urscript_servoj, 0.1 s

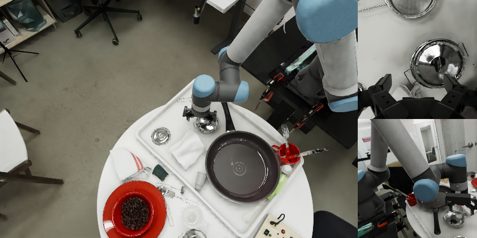R joints -224 -53 124 -161 -90 99, 436 -238 76, -1 0 -100, -60 80 1, 85. Camera 795 44 1017, -28 -33 -90, -74 67 -1
servoj([-3.9123, -0.9252, 2.1719, -2.8112, -1.5720, 1.7263])
rq_move(1)

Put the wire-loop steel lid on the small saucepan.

servoj([-3.9349, -0.9437, 2.3012, -2.9312, -1.5685, 1.7381])
rq_move(0)
